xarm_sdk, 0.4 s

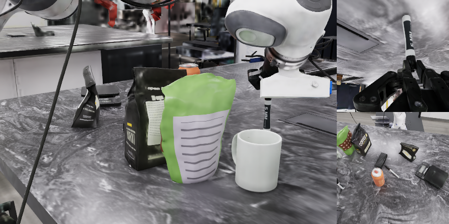R 659 -390 118, 55 48 -68, -66 75 0, 17. Camera -184 -829 354, 70 65 -30, 68 -73 0
arm.set_servo_cartesian([659.1, -390.3, 118.1, -179.7, 47.2, -138.4])
arm.set_gripper_position(166)

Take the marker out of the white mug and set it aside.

arm.set_servo_cartesian([657.8, -390.6, 118.1, -179.8, 46.8, -139.0])
arm.set_gripper_position(384)
